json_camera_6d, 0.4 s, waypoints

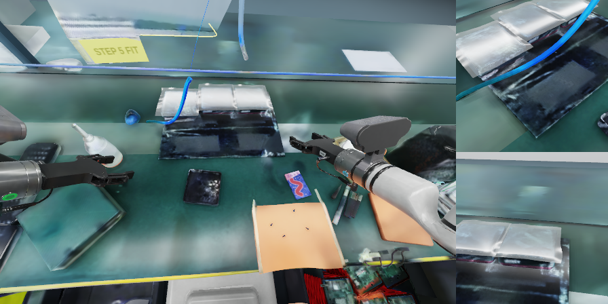R 221 -38 485, -22 -40 89, 97 -16 17, 66. L -263 37 399, 34 -3 94, 83 49 -28, 66. Camera 529, 7 -49 -87
{"right": {"position": [0.221, -0.038, 0.485], "rotation": [-0.078, -0.902, -0.425, 0.972, -0.163, 0.168], "gripper": 0.066}, "left": {"position": [-0.263, 0.037, 0.399], "rotation": [0.448, -0.873, -0.191, 0.827, 0.486, -0.282], "gripper": 0.066}}

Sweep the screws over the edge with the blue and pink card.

{"right": {"position": [0.226, 0.010, 0.497], "rotation": [-0.198, -0.980, 0.005, 0.966, -0.195, 0.173], "gripper": 0.066}, "left": {"position": [-0.204, 0.073, 0.414], "rotation": [0.649, -0.662, -0.375, 0.495, 0.742, -0.452], "gripper": 0.066}}
